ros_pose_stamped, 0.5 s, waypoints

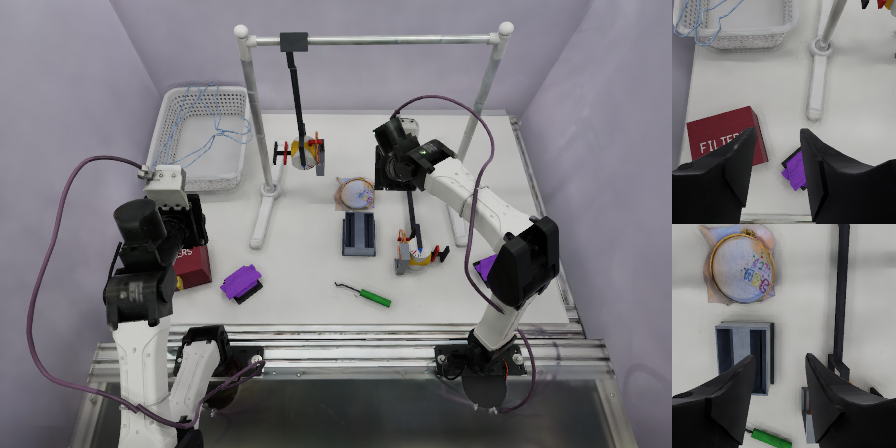R 379 -100 183, 60 3 -80, 0 -100 -4, 42. L 219 317 294, 90 1 -43, 1 -100 0, 39. Camera -177 35 956, 50 0 -87, 0 -100 0
right_pose: {position: {x: 0.3792, y: -0.1002, z: 0.1826}, orientation: {x: -0.948, y: 0.004, z: -0.317, w: 0.017}}
right_gripper: {position: 0.0424}
left_pose: {position: {x: 0.2190, y: 0.3170, z: 0.2940}, orientation: {x: -0.845, y: -0.005, z: -0.535, w: 0.005}}
left_gripper: {position: 0.0387}

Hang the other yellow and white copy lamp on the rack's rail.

right_pose: {position: {x: 0.3610, y: -0.1862, z: 0.1103}, orientation: {x: -0.997, y: 0.008, z: -0.064, w: 0.032}}
right_gripper: {position: 0.0422}
left_pose: {position: {x: 0.2189, y: 0.3170, z: 0.2941}, orientation: {x: -0.845, y: -0.005, z: -0.535, w: 0.005}}
left_gripper: {position: 0.0395}
